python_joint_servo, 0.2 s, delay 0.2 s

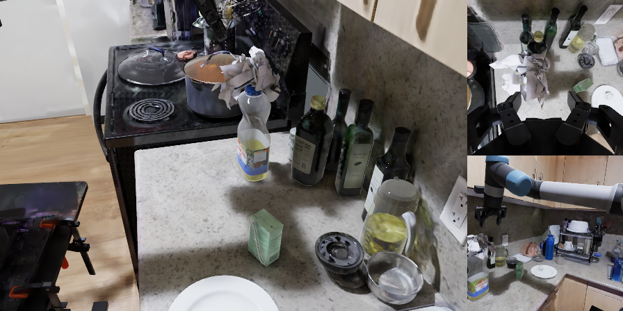R joints -173 -83 75 -108 -102 4, 624 161 421, 45 -15 -88, -3 -99 15, 70. Camera 578 -691 719, 7 80 -60, 100 -9 0
arm.servo_j([-3.015, -1.445, 1.306, -1.887, -1.782, 0.073])
arm.gripper.move(0.070)

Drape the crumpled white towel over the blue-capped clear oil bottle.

arm.servo_j([-3.009, -1.502, 1.356, -1.877, -1.785, 0.077])
